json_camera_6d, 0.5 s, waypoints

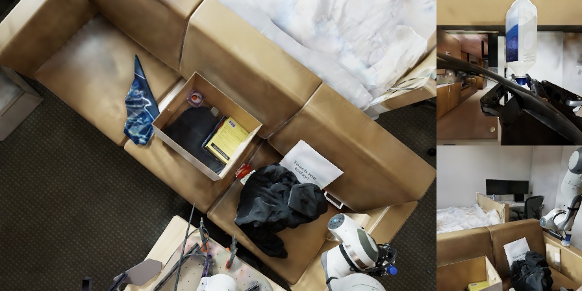R 658 472 1070, 74 61 29, 62 -78 5, 30. Camera 1505, 0 -7 -100
{"arm": {"position": [0.658, 0.472, 1.070], "rotation": [-0.254, -0.141, 0.957, 0.625, -0.779, 0.051], "gripper": 0.030}}

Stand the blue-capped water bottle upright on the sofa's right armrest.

{"arm": {"position": [0.659, 0.472, 1.069], "rotation": [-0.250, -0.140, 0.958, 0.627, -0.778, 0.050], "gripper": 0.060}}
